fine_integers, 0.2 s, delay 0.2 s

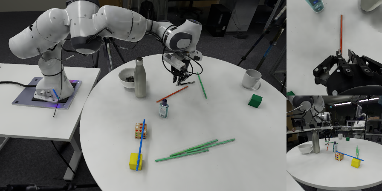R 682 59 88, -10 -9 -99, -61 79 -1, 29. Camera 554 -742 736, -6 72 -69, 100 8 0
68203,5945,8775,9749,-28524,772,2915

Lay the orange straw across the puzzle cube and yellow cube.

68640,6195,8586,10190,-28520,583,2844
